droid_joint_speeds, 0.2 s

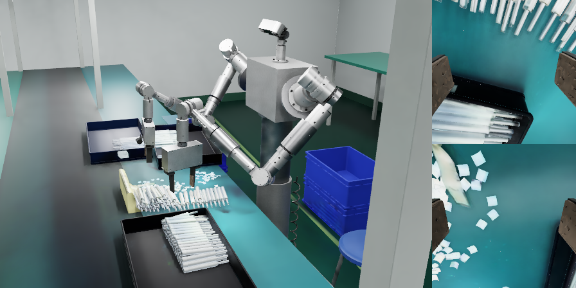R joints 142 -116 -67 -81 -13 119 14, 492 -192 110, 5 0 -100, -11 -99 -1, 78. L joints 42 105 -71 -91 -27 120 19, 444 188 127, 3 -2 -100, -96 -27 -2, 78. Camera 853 1677 856, -32 -88 -34, -94 34 0

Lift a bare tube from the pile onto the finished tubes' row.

[0.19, -0.08, 0.07, 0.53, -0.04, -0.29, 0.26, 0.00, -0.26, 0.09, 0.19, 0.49, -0.15, -0.21, 0.43, 0.00]
